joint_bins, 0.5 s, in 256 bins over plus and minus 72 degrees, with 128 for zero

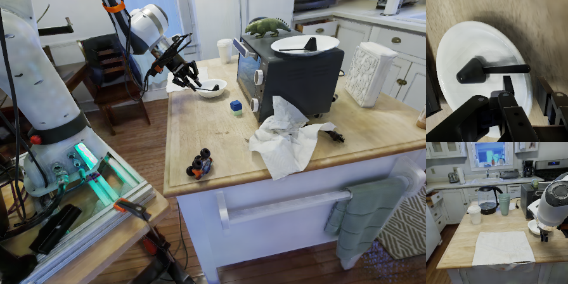R joints -12 19 23 -138 -83 139 51, 500 23 41, 31 -50 -81, -44 68 -59, 28. Camera -32 -646 390, 52 60 -61, 69 -71 -11

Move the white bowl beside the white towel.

128 128 128 128 128 128 128 79
